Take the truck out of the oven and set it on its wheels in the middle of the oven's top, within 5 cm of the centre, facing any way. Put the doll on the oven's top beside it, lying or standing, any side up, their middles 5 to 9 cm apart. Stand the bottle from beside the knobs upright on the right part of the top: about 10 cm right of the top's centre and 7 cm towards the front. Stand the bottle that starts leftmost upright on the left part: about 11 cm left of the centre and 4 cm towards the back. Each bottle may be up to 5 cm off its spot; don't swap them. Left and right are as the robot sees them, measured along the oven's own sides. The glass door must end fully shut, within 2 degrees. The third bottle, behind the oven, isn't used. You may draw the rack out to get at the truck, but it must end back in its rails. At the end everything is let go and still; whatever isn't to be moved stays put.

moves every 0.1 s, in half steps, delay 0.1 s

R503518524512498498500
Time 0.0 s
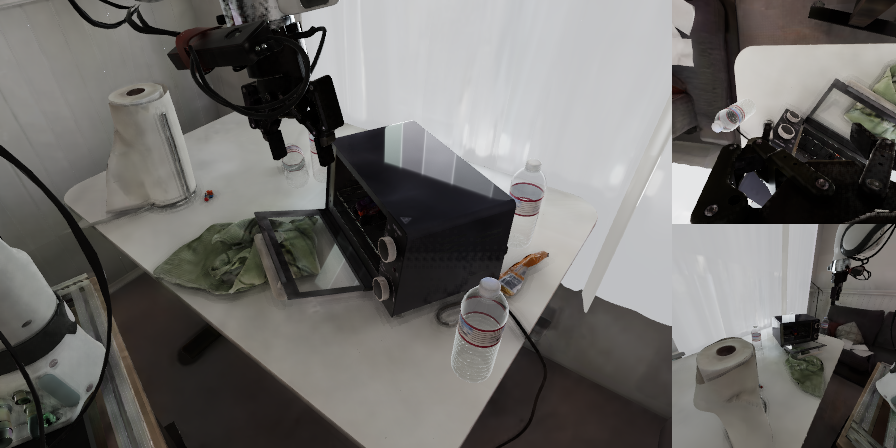C538 R487574373514597482426522563086e373479334

R504536550524496493500
R506554572536494491500
R503564582540492491500
R500554568534492491500
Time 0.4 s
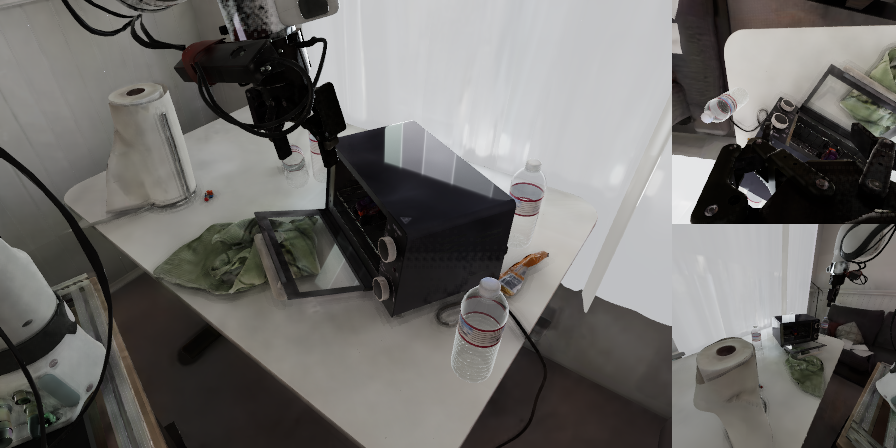C538 R488579381518598494426517565086e374479333

R502552568534494489500
R504552572536496487500
R504548568534498489500
R504554568532502487500
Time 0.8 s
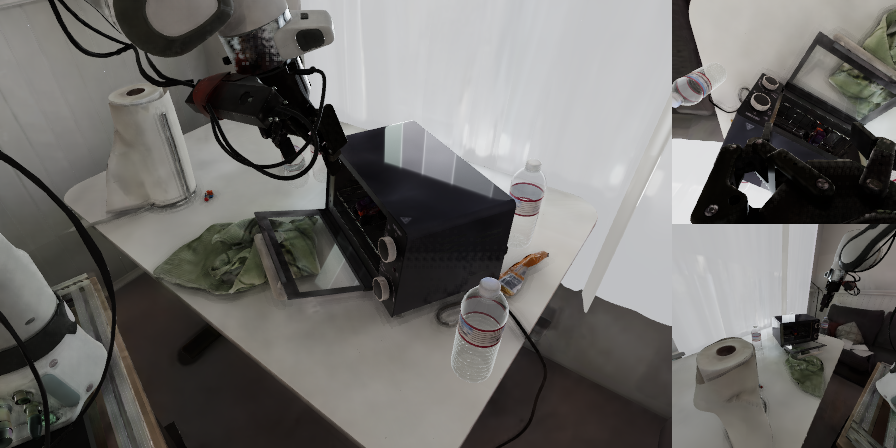C538 R489586390523597508426512566086e377479333

R508556572532506485500
R508552566530506485500
R510558568527512483500
R512560568527516481500
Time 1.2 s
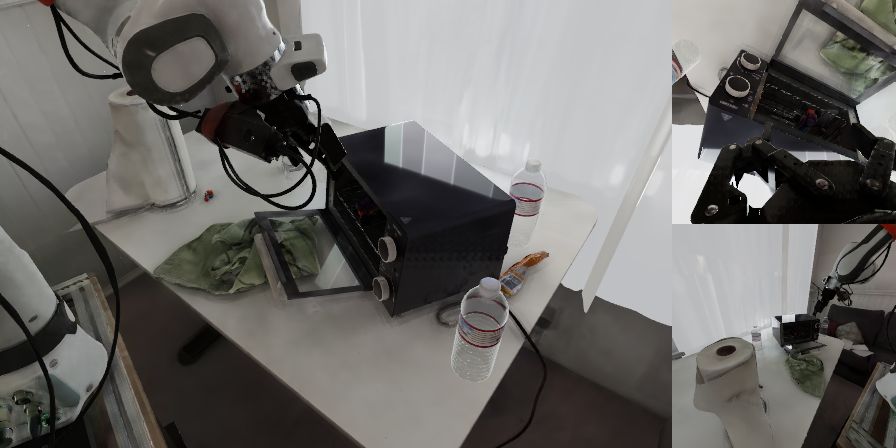C538 R490593400530593522428507569086e383478335

R512552558524516485500
R512556560523520483500
R516556562523526481500
R516546548518522485500
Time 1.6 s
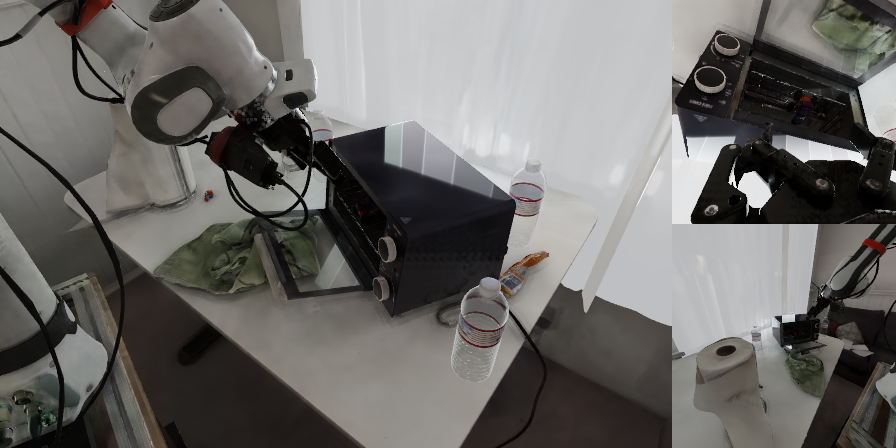C538 R492601411542585531435504576086e394478344

R513550546516524486500
R517544539514524486500
R519538537514526486500
R517530531510520490500
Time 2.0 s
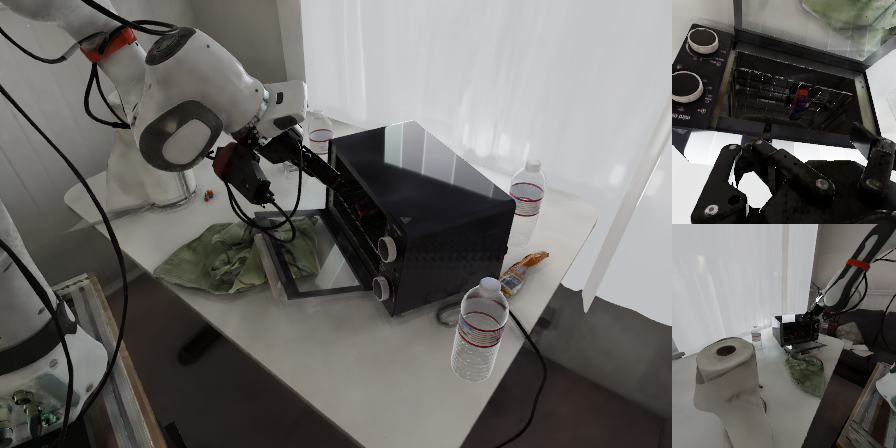C538 R492608416551580532444502583086e403480355

R517526531510518490500
R519518529508516490500
R519516527508516490500
R515514526508514492500
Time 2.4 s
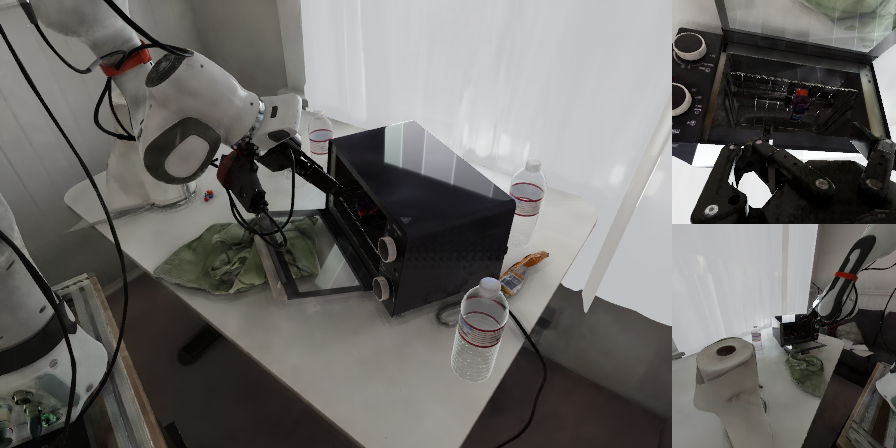C538 R493611420557577531450502587086e408483364

R515514526508512492500
R515512522506512492500
R515512522506514492500
R513510520506512494500
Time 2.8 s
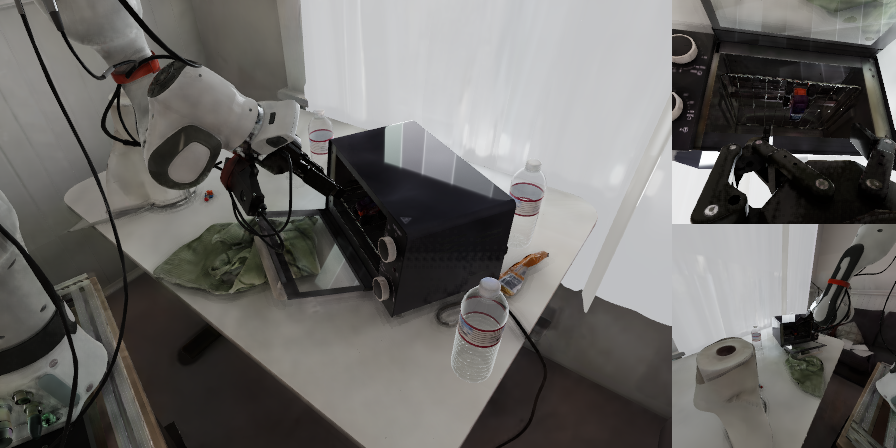C538 R495613422560574530455501589086e410485370

R509506518504508494500
R508502512504506496500
R508498508
R506496506
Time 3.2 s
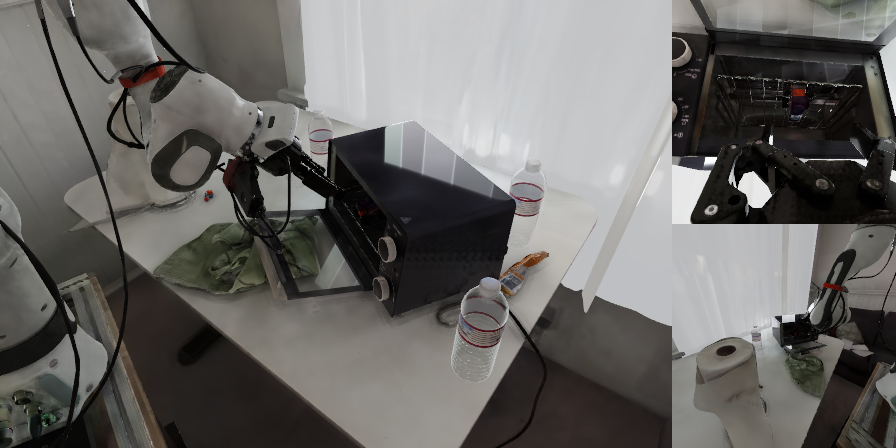C538 R495615423562573529457500590086e411487374

R506494506
R504496504
R502498504
hold
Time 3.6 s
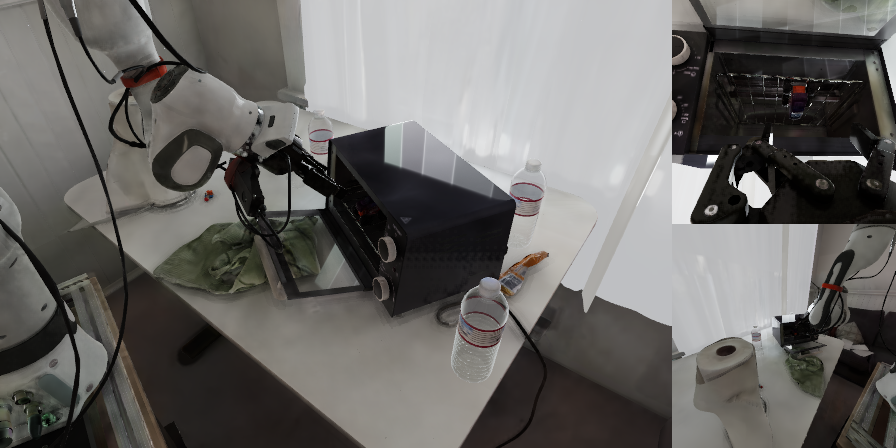C538 R496614424563572529458500591086e411487374

hold
hold
hold
hold
R518522505500504498483
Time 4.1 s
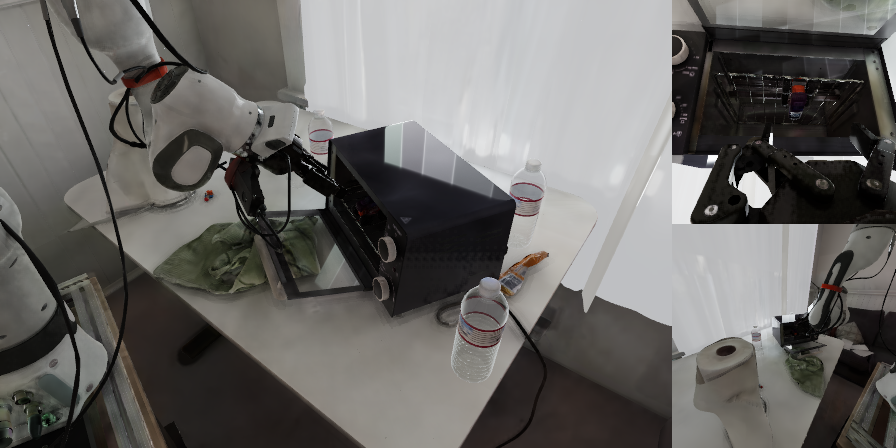C538 R496614424563572529458500591086e412488376

R538544511502508496483
R544550513500510496486
R552562514500508496500
R556562514500508496500
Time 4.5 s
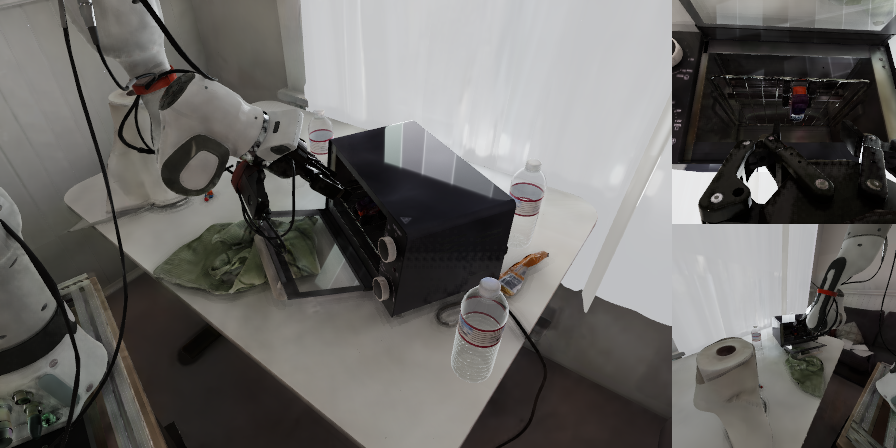C538 R499619426565571527462500592069e415492381

R554556514500506496500
R544542511
R538534511
R532526509
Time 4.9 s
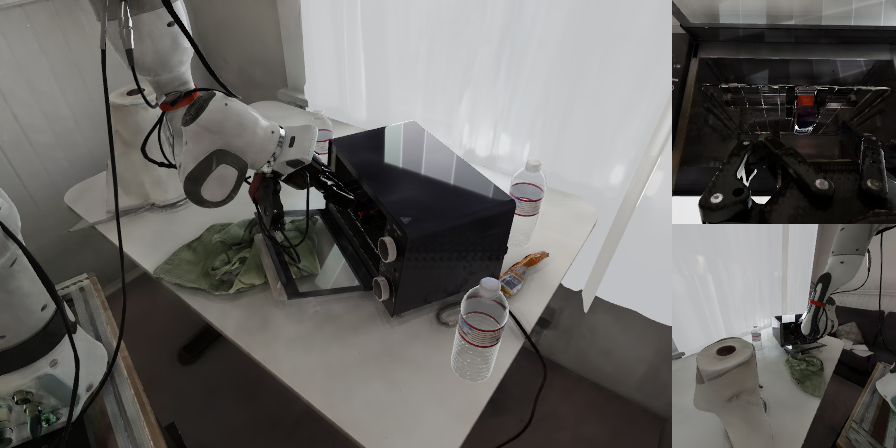C538 R505626427567570525465501594069e420499388

R530522509
R526518507
R524518507
R520516505
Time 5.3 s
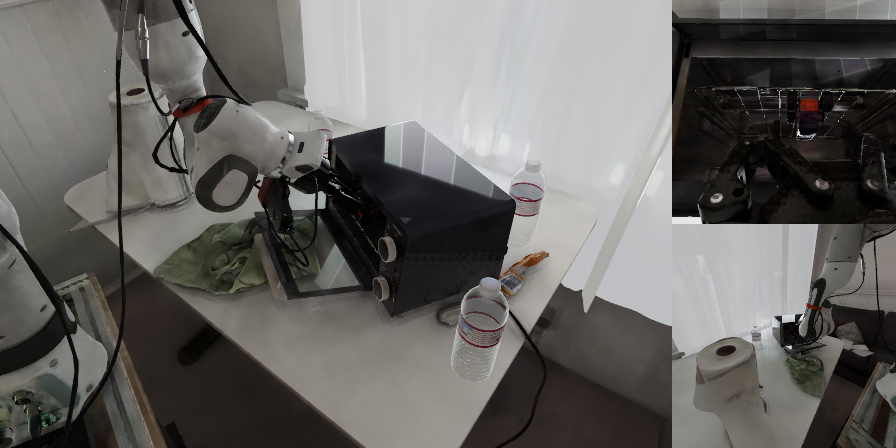C538 R509629428567570524466501594069e423502390

R520516507
R518516505
R516512505
R512510504
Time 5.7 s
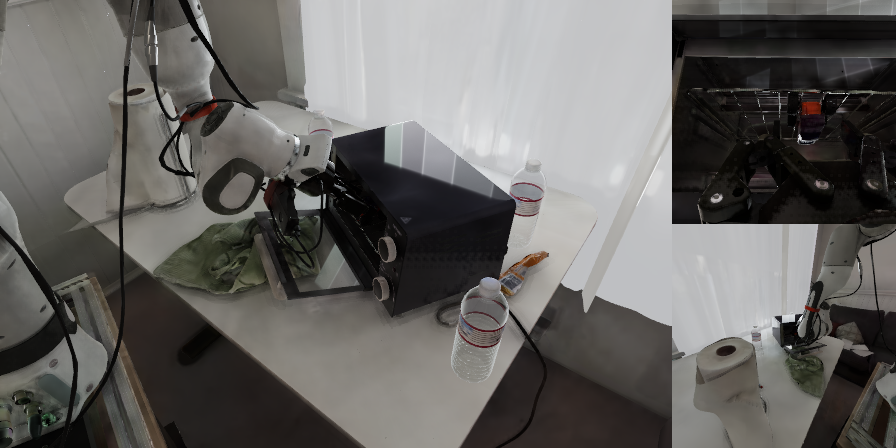C538 R511631429567570524466501594069e424504391

R508506502
R506502502
R504502502
R504500500
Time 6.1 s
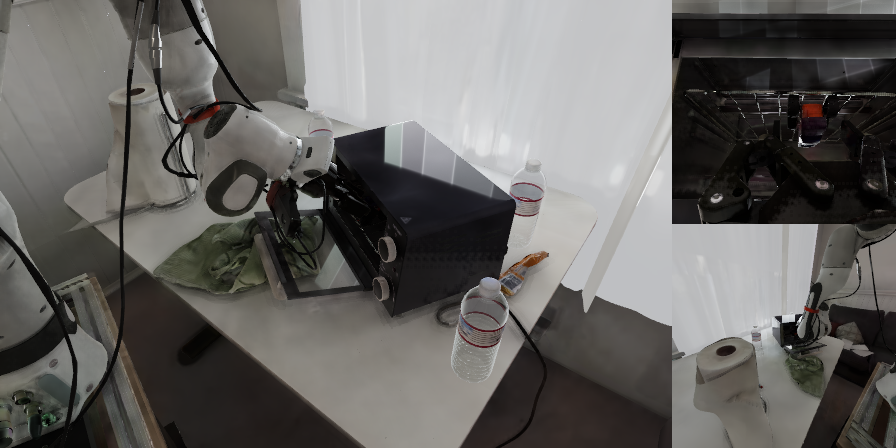C538 R511631430567570524465501594069e425505392

R504500498
hold
hold
hold
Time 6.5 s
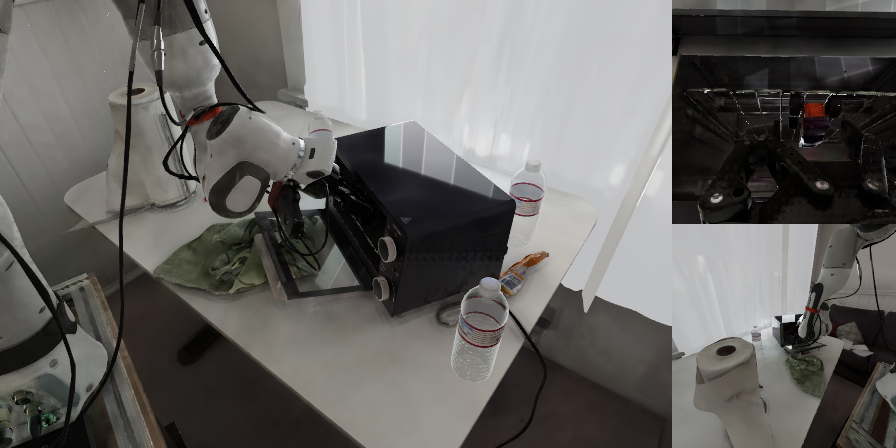C538 R512632429567570525464501593069e426505391

R496498502
R496498502
hold
hold
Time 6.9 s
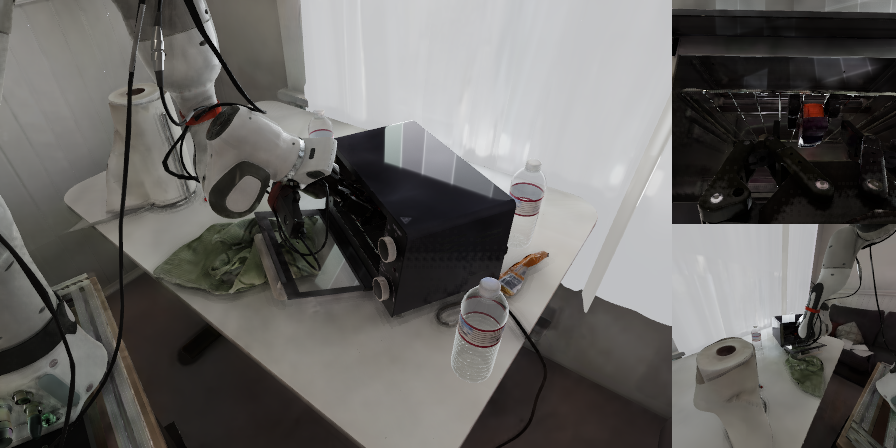C538 R512632429567570525464500593069e426505391

hold
R500498500500500500460
R500498500500500500460
R500498500500500500460
R500498500500500500460
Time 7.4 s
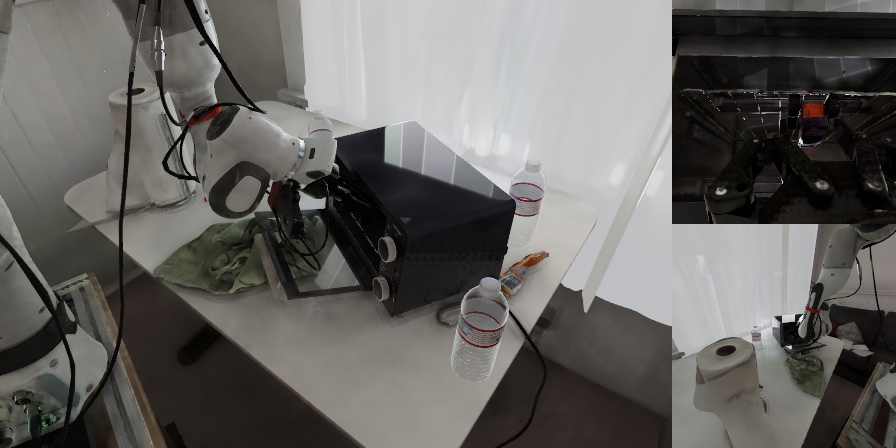C538 R512632429567570525464500593046e426505391

R500498500500500500460
R500498500500500500463
R500498500500500500471
R498498500500500500472
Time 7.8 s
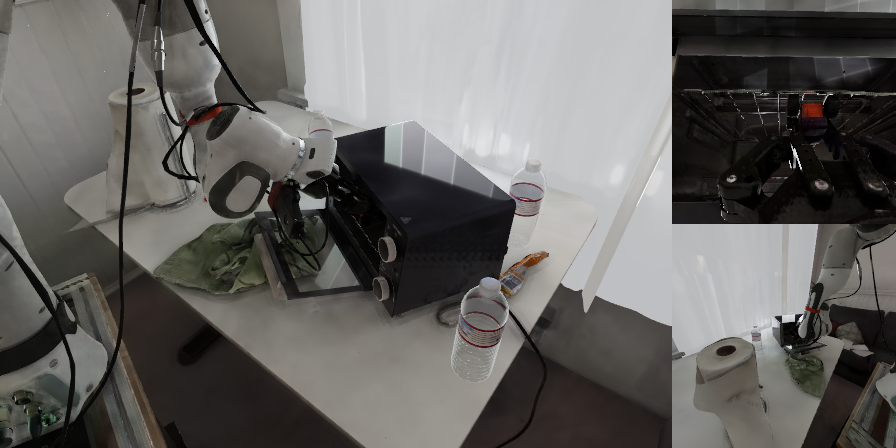C538 R512632429567570525464500593028e426504390

R498498500500500500472
R498498500
R498498500
R498498500
R500498498
R492486494
R484474491
R468460485
R453450479
R431450468
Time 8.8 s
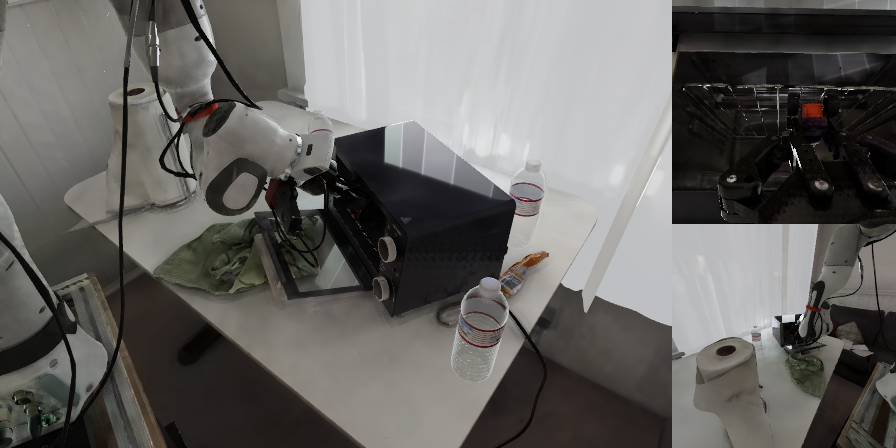C538 R509628430567569526464500593028e424502389

R415454461
R423466460
R421466454
R420460452496498500490
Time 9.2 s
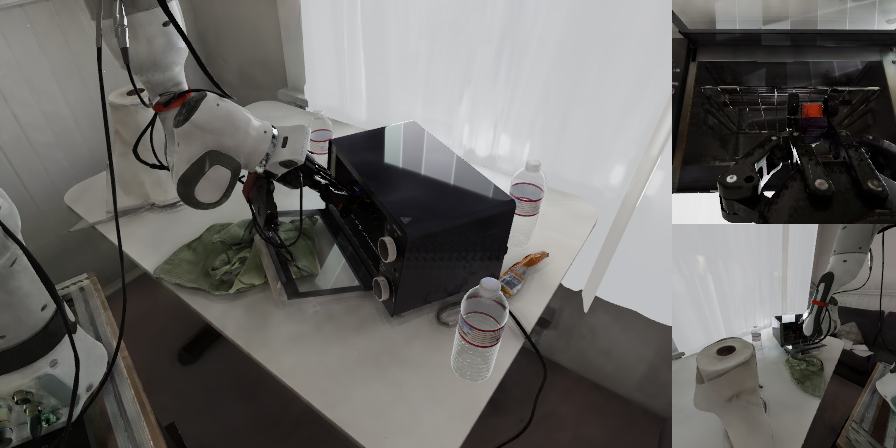C538 R499623426567570527464499593028e418495385

R418456453496496498490
R439420458496486498490
R463386463496476498490
R495354468496470498490
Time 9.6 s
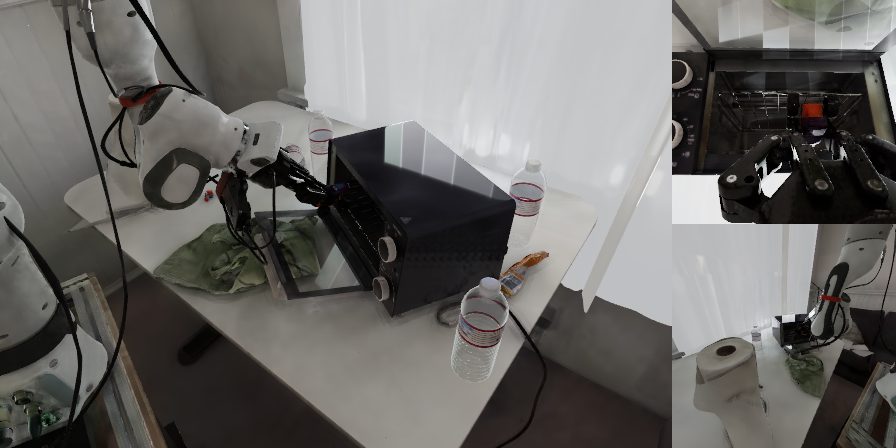C538 R490616422566569529460499592028e411488376

R513338472498466502490
R513376476498472502490
R503418478498482502490
R491464482496488502490
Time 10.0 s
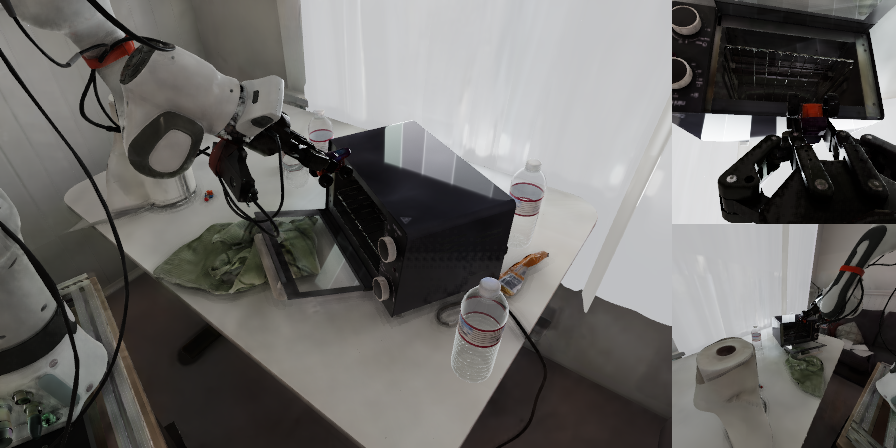C538 R493598420563568537451499587028e403480358

R486496490494492502490
R492508494492494502490
R498508496492494502490
R502504498494496500490
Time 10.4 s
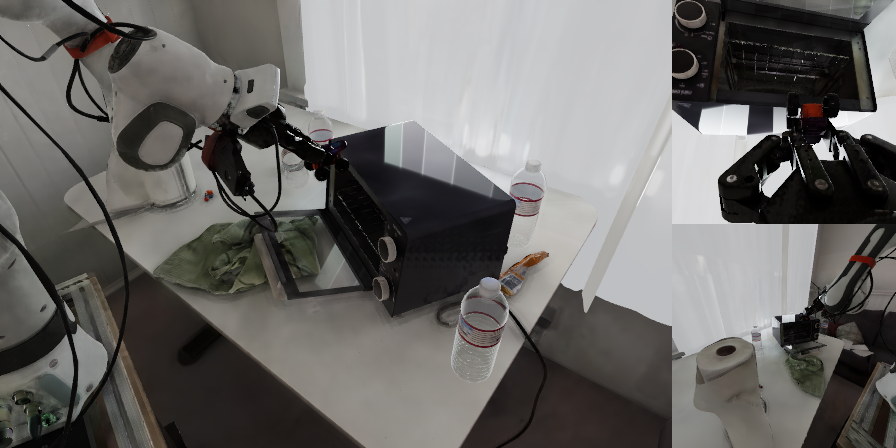C538 R491596418561569538448499585028e399478351

R506498498
R508496500
R506494500
R506494502
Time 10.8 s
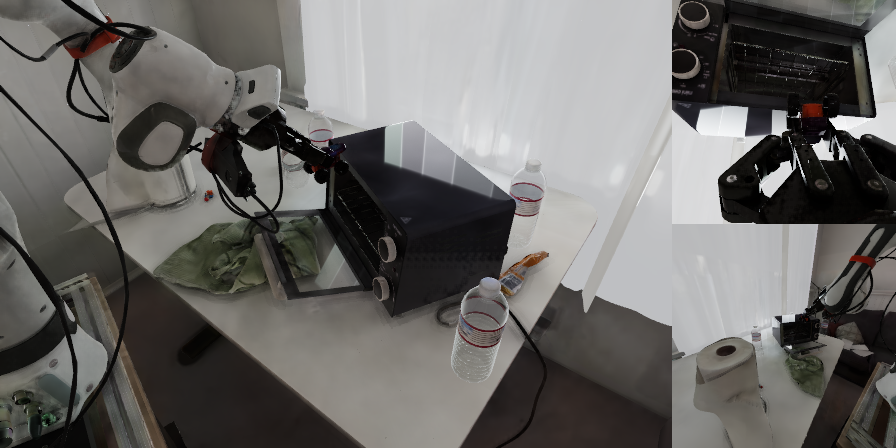C538 R491596418561570538447501585028e399478351

R504496502
R504496502
hold
hold
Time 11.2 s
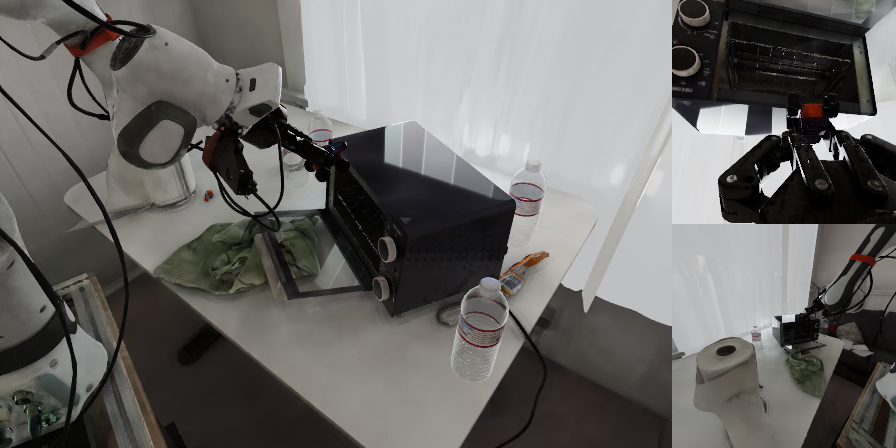C538 R492595418561570538447501585028e398478351

hold
hold
hold
R528494505
R556486512500502500490
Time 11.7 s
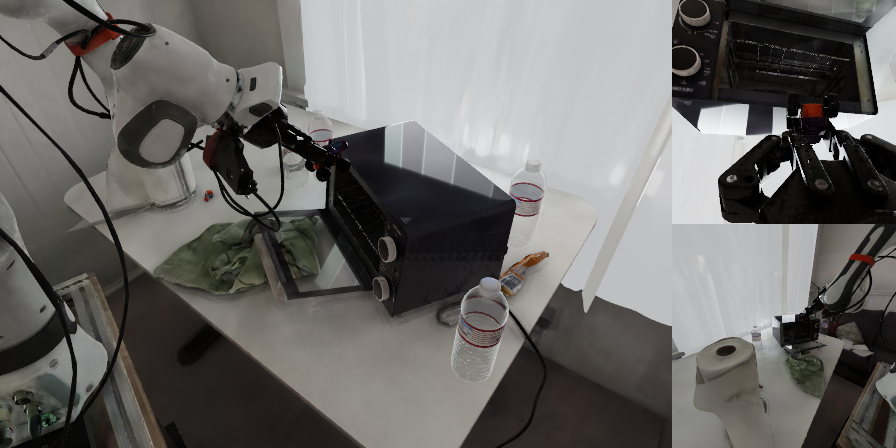C538 R492595418561570538447500585028e399478351

R554486510
R574488512
R584494513
R591498515498502500490
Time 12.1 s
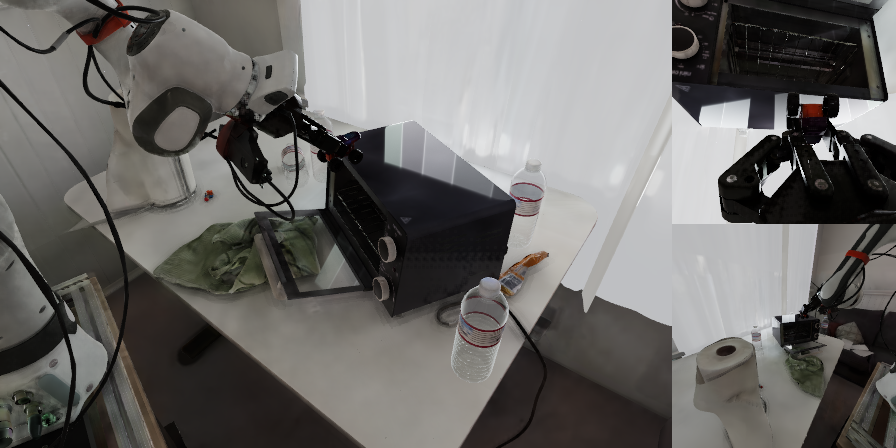C538 R500591420561570538447500585028e400479351

R601506517
R605512523
R601518523500506500490
R595530521500506500490
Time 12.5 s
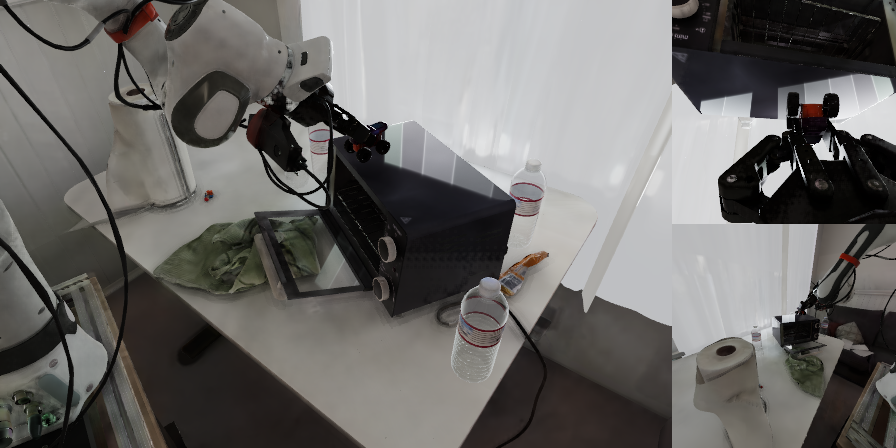C538 R513589422562569537448500585028e405480355

R583538521
R571542522
R557540520
R541542519
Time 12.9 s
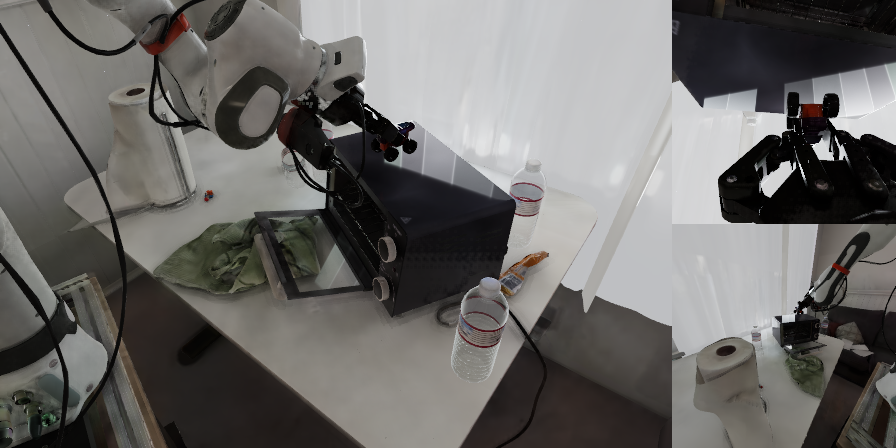C538 R524591423563569536450501586028e412483360

R527542517502502502490
R518542515
R512540516
R512536514
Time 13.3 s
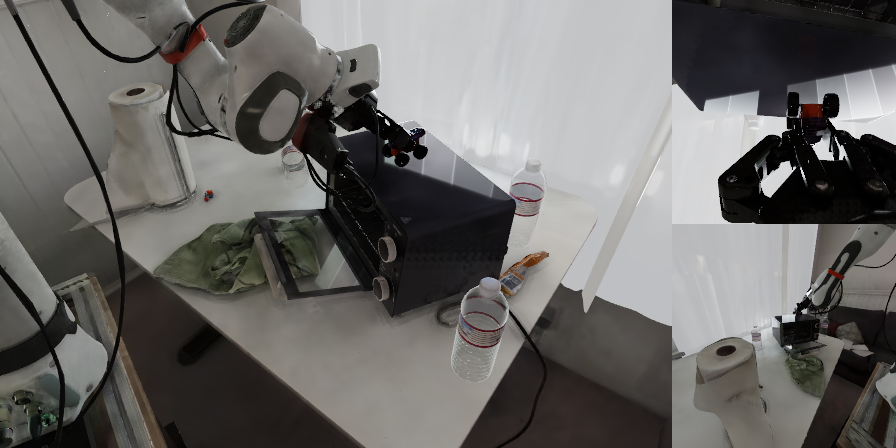C538 R527594424563570535450501587028e415485363

R512534514
R512534514
R510530512
R506524512
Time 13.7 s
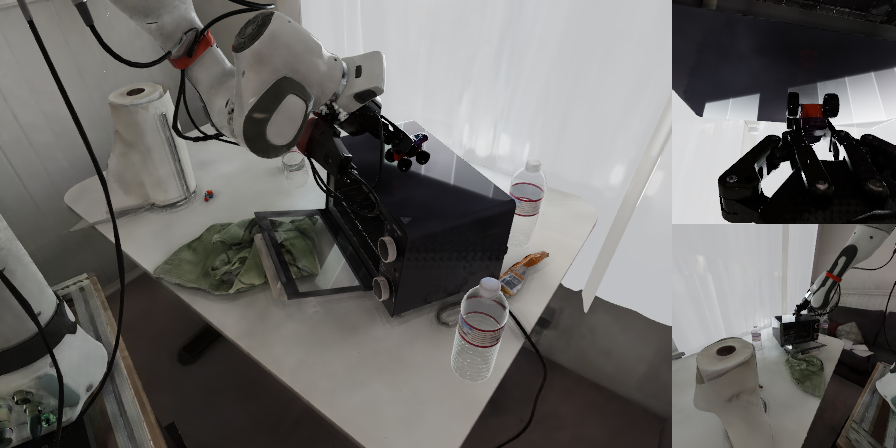C538 R529597424562571534451502587028e418486365

R504520512
R502516512
R500514512
R500514512
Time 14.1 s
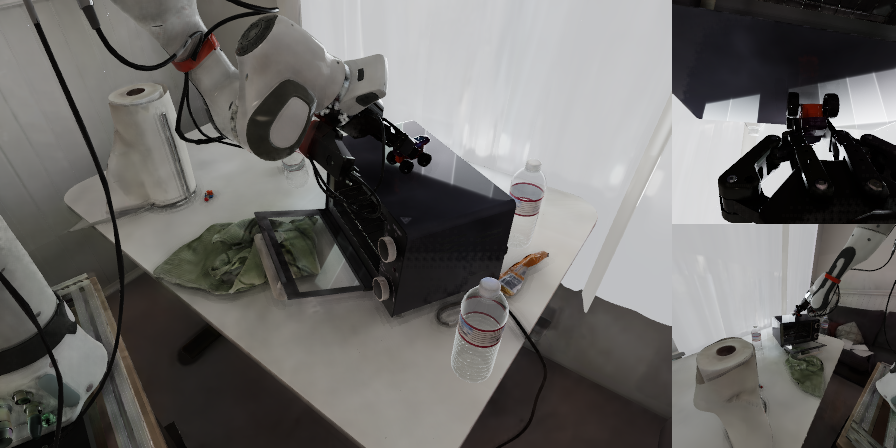C538 R529598425562571534451502587028e419487366

R500514508
R500512506
R502506504
hold
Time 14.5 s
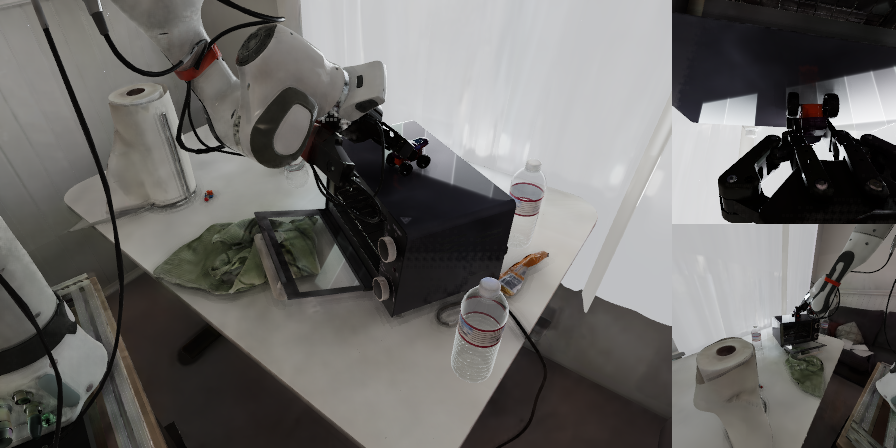C538 R529600426563569536450500587028e420488367

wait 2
R496500498
R496500498
R496500498
R496500498
R496500498
R496500498
R496500498
R496500498498500502530
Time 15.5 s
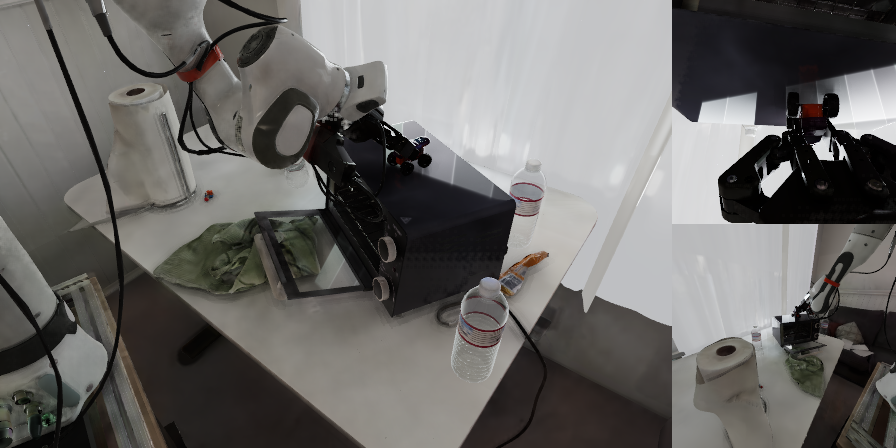C538 R529600426563569536450500587028e421488367

R496500498498500502530
R496500498498500502530
R496500498498500502521
R496500498498500502512
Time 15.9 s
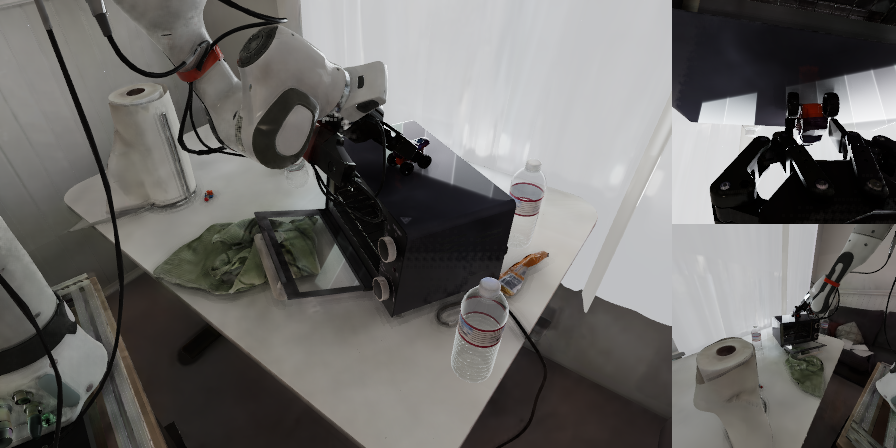C538 R529600426563569536450500587055e421488367

hold
hold
R498496500
hold
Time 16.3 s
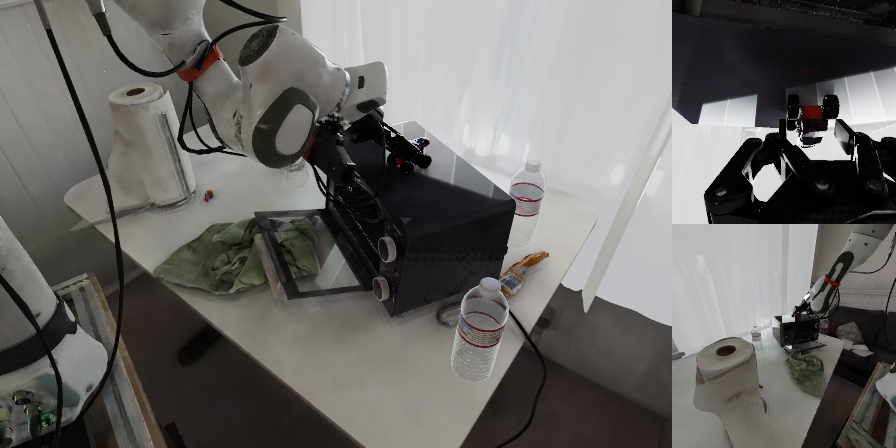C538 R529600426562570535451500587058e421488367

hold
hold
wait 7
R482470489
R461442477
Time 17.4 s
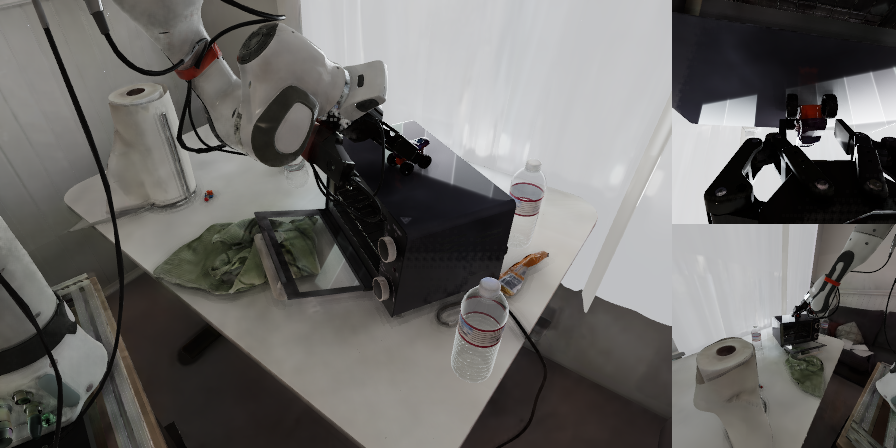C538 R529600426562570535450500587058e419487366

R433432482500494500500
R412434491500490502500
R398442497500486502500
R422462496500490502500
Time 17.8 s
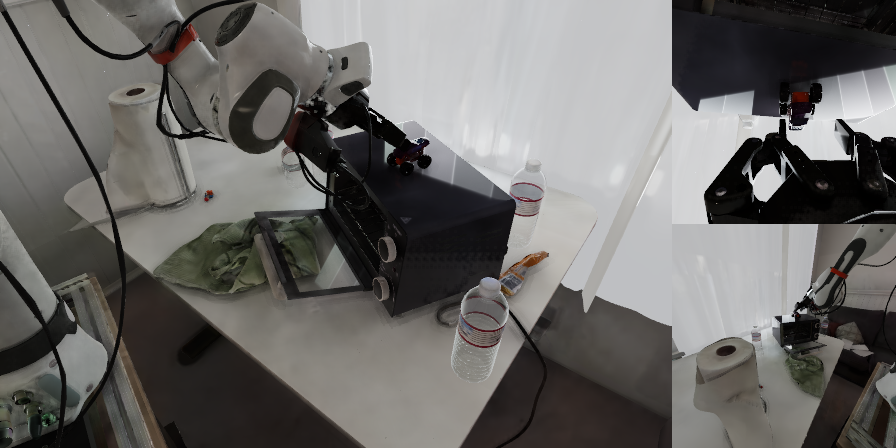C538 R520591425561570538446501584058e411483360

R424482508500486502500
R425500520498480502500
R419510533498474502500
R437510526500482504500
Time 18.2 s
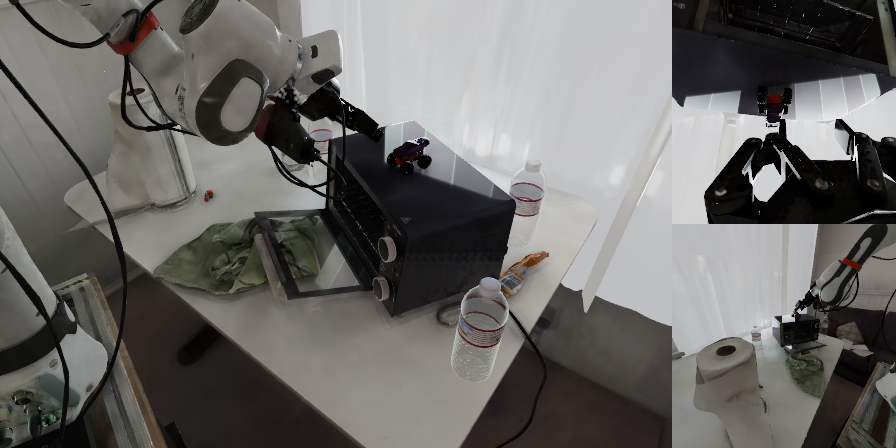C538 R508590428556571543438502578058e405480354

R439512528500482504500
R435514534500478502500
R425518540498474502500
R441514532500480502500
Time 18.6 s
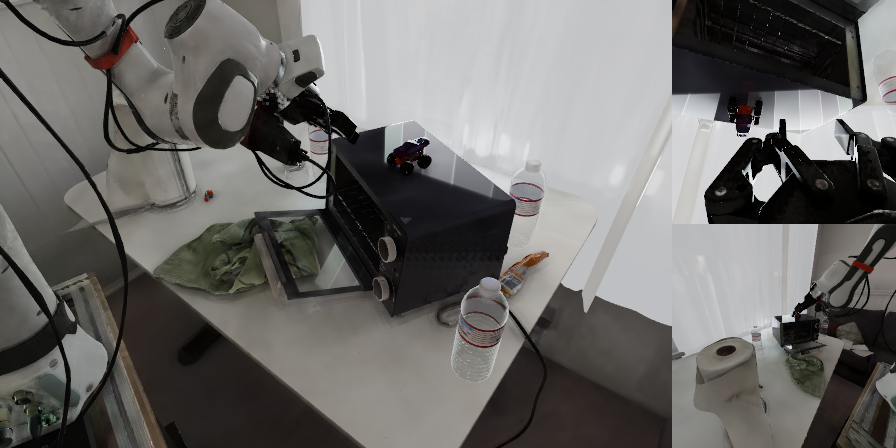C538 R497593433549573547428503570058e404479352

R441514534500480502500
R437516538500478502500
R429522542500474502500
R443516536502480502500
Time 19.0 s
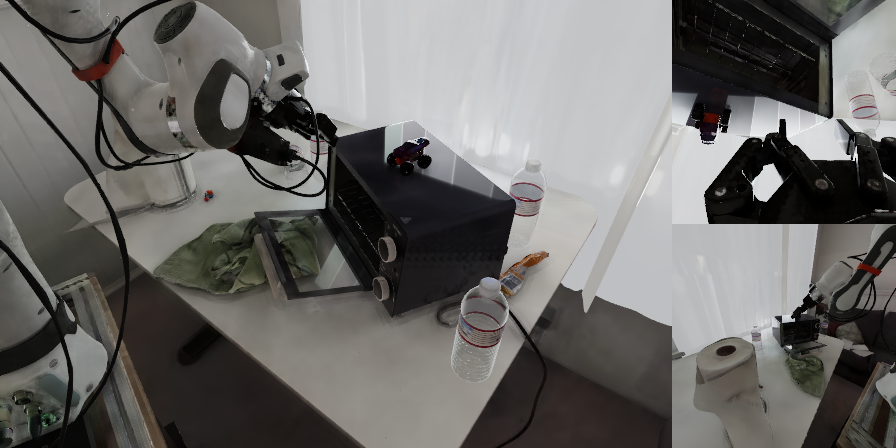C538 R487597437542576550420505560058e404479352

R443520536502478504500
R439526540500476504500
R431532544500472504500
R451528542502480504500
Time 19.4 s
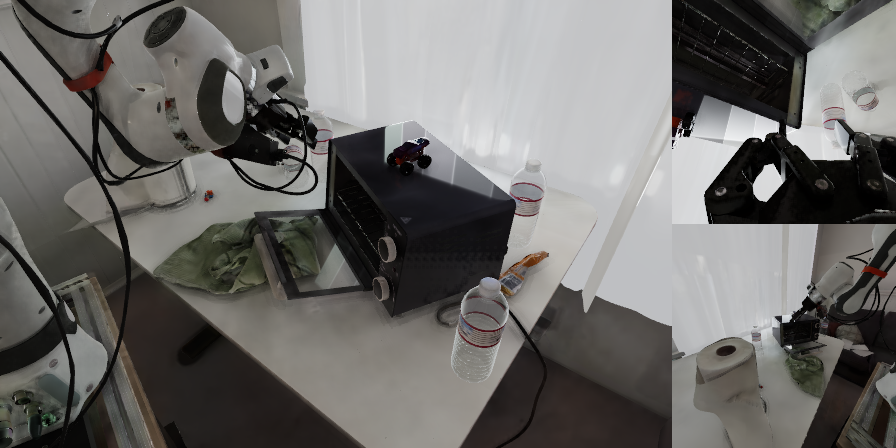C538 R476600441535578553413506549058e404480353

R445532546500478504500
R439536548500476504500
R428540554498470506500
R443532546500476506500
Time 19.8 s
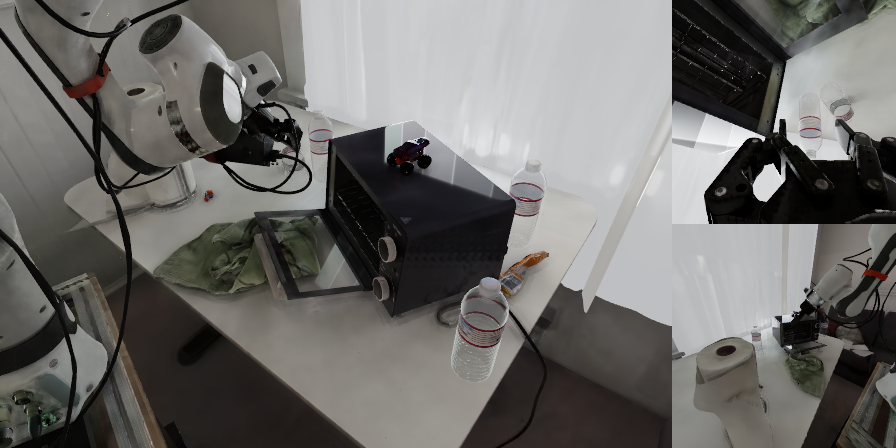C538 R466605445528580554407507537058e405480356

R445534548500476506500
R446534552500476506500
R434540560498472506500
R448532554500478506500
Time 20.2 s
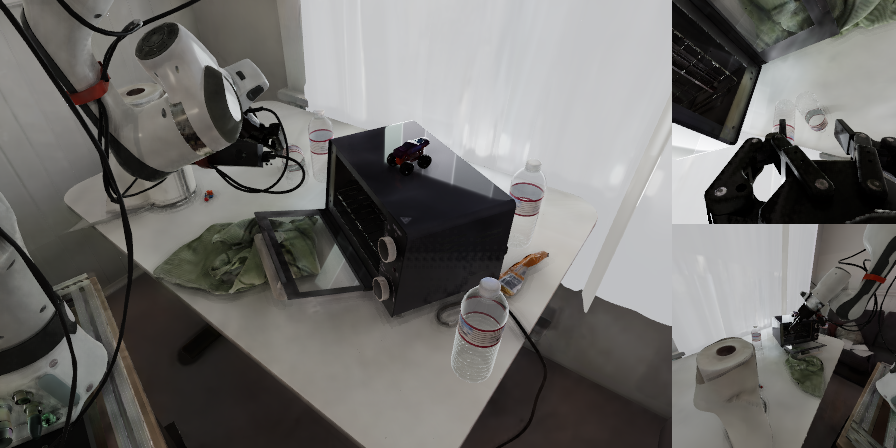C538 R456609449520582554403507524058e406481360

R446534556498476506500
R442536556498474508500
R432542560496470508500
R448534554498478508500
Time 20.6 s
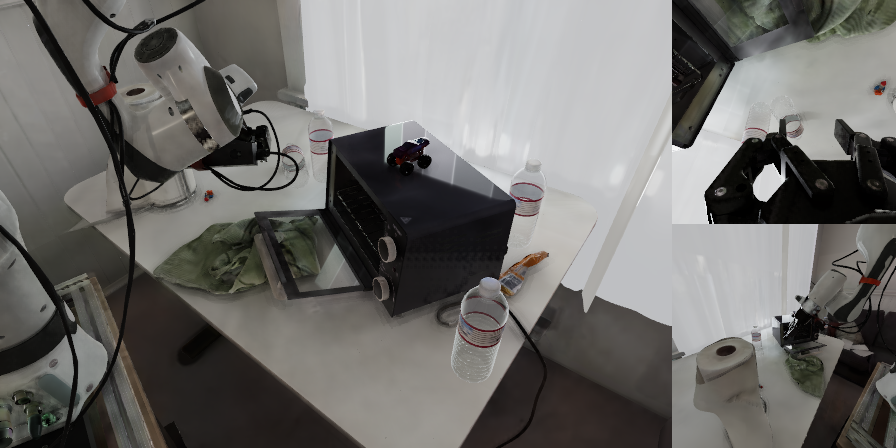C538 R447614454512584553401508510058e408483364

R446538554498478508500
R440540556498476508500
R426546558496472510500
R440538552498478510500
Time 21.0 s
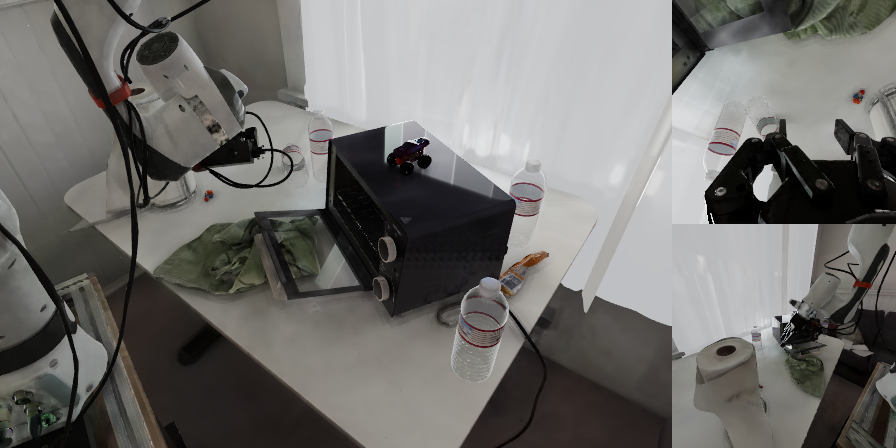C538 R438619458505586551400507497058e410485370

R440542554496478510500
R438544554496476510500
R428550558494472510500
R442542552496478510500
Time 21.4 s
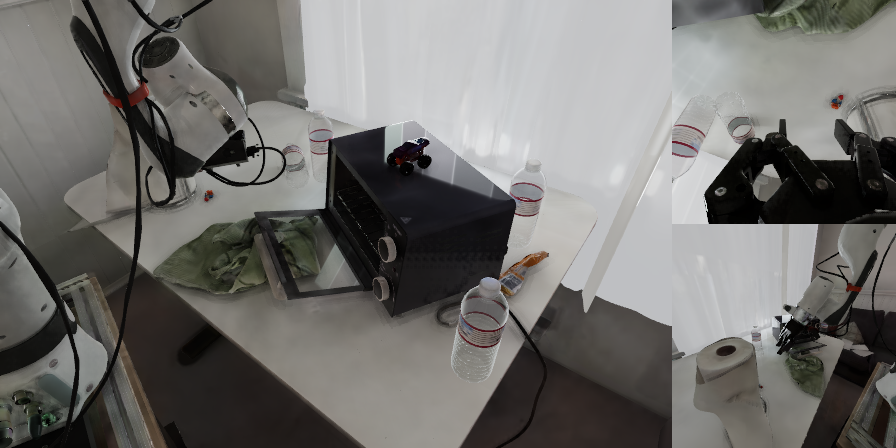C538 R428623463497588548401506484058e411488376

R442552556496480510500
R442560556496482510500
R436566556494482510500
R445560548496484510500
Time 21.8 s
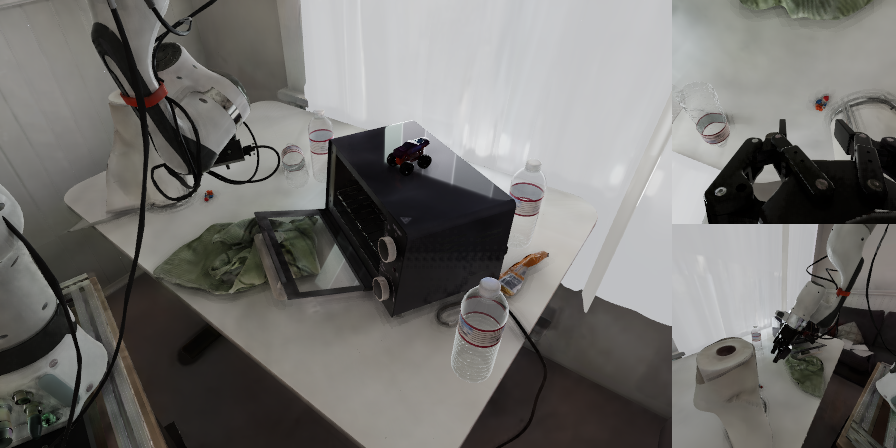C538 R420629468492589545404505474058e413492383

R455560545496490508500
R467556541498494508500
R475554537498496506500
R481550535500498506500
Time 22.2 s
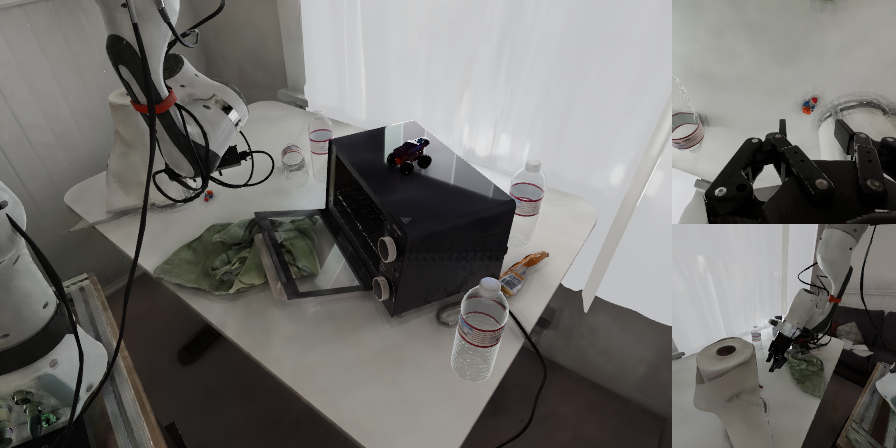C538 R414636472488589543405503468058e414497390

R483544533
R487538528500498506500
R487534524
R491530524
